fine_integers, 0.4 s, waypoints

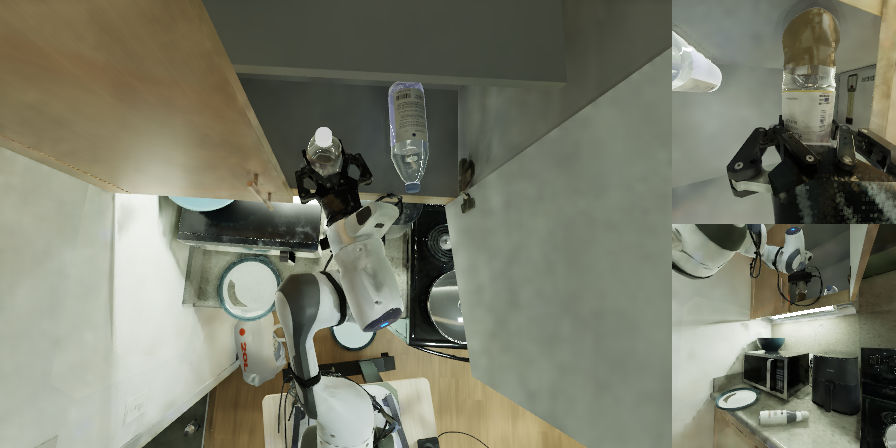R 800 -35 788, 96 16 -21, -16 99 2, 66. Camera 533 -22 1406, 19 -3 -98, -14 -99 1
80040,-3474,78759,-1346,17794,1317,6598

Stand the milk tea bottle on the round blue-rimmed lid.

79659,-3880,79660,-1369,17769,1126,2602
